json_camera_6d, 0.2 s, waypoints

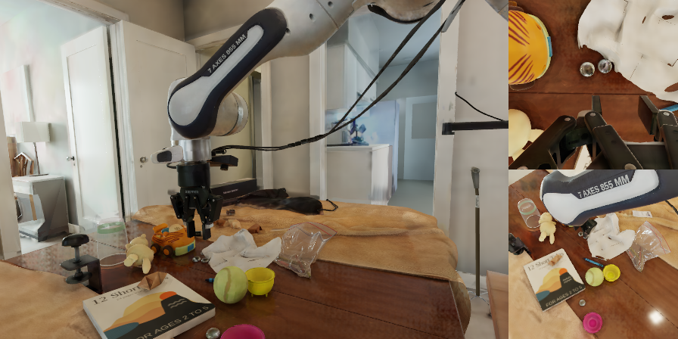R -130 150 643, 6 99 11, 88 0 -48, 43. Camera 297, -3 -99 -11
{"arm": {"position": [-0.130, 0.150, 0.643], "rotation": [0.473, -0.128, 0.872, 0.879, 0.003, -0.477], "gripper": 0.043}}

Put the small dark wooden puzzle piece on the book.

{"arm": {"position": [-0.104, 0.143, 0.679], "rotation": [0.449, -0.115, 0.886, 0.893, 0.022, -0.449], "gripper": 0.042}}
